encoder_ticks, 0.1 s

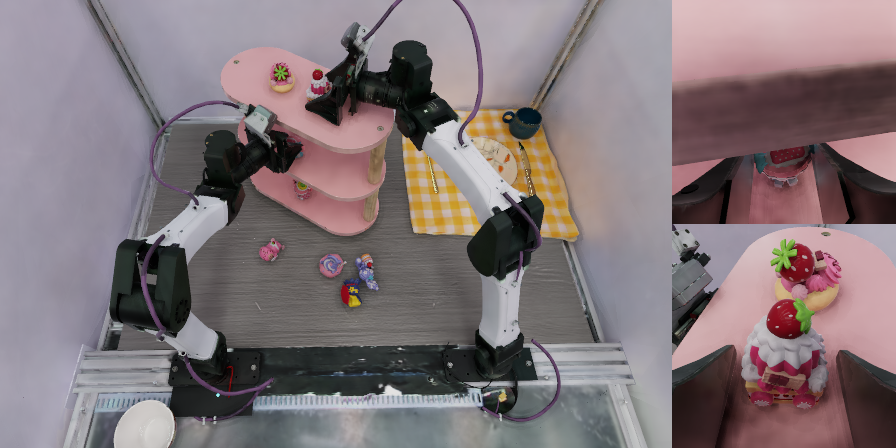R joints 27 116 120 -6 -43 -3, 459 60 385, 34 94 -2, 94 -34 2, 73. L joints -11 90 58 29 31 2, 453 130 248, 74 -67 -6, -67 -74 1, 41. Camera -174 26 955, 50 0 -87, -1 -100 -1
2355,3372,3417,1978,1564,2014,73,1919,3077,2708,2373,2399,2067,41

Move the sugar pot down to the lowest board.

2334,3249,3300,1976,1580,2008,73,1970,3003,2678,2335,2451,2070,0
